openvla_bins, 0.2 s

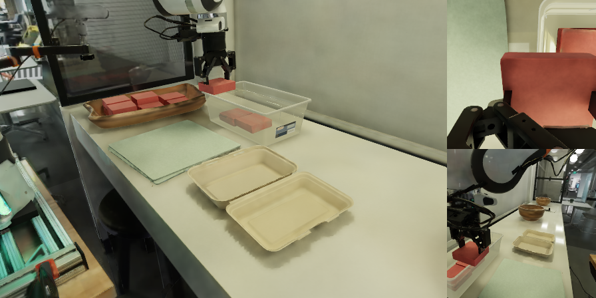R -21 -208 997, 6 90 43, 81 -30 50, 78. Camera 409, -5 -89 -45

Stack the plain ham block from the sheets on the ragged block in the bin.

140 121 139 128 128 128 111
